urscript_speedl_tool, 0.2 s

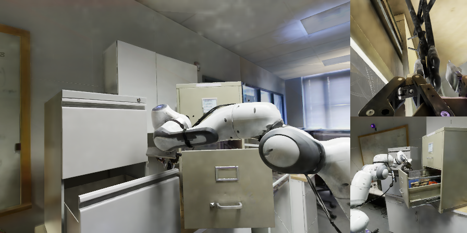R -42 224 903, 7 84 55, -96 -9 26, 32. Camera 542, 0 -4 100, 100 4 0

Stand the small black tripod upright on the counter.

speedl(in_tool([0.049, -0.003, 0.130, 0.22, 0.19, 0.23]), a=5)
rq_move(254)
